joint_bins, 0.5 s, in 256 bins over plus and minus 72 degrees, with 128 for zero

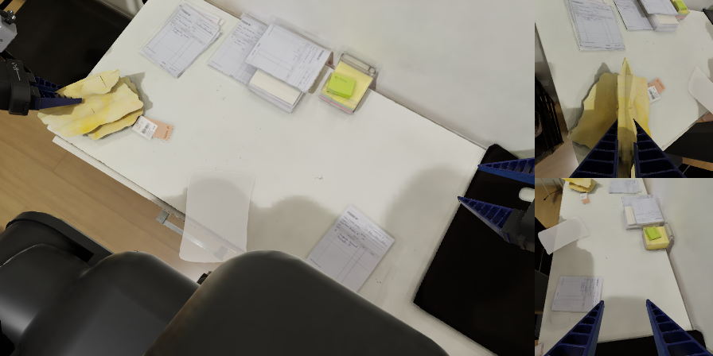R joints -51 -70 11 -101 -114 88 -133, 380 -161 204, 7 72 -69, 99 -10 0, 54. L joints 32 57 50 -85 117 90 141, 219 485 69, 54 -56 -63, -38 -83 40, 16. Camera 139 25 699, 20 12 -97, 51 -86 0

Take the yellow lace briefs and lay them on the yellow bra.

128 128 128 128 128 128 128 135 125 128 126 133 127 128 131 0
